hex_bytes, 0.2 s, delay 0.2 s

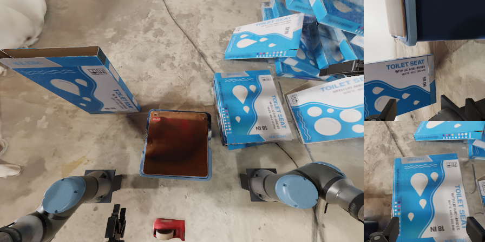R 498 349 287, -1 87 49, 100 1 0, 87. L -267 665 -165, -10 39 92, -5 92 -39, 88. Camera 968, 0 94 33, 100 0 0

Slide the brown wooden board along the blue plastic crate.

8008008008008008000087FC7D980B8218327FE006
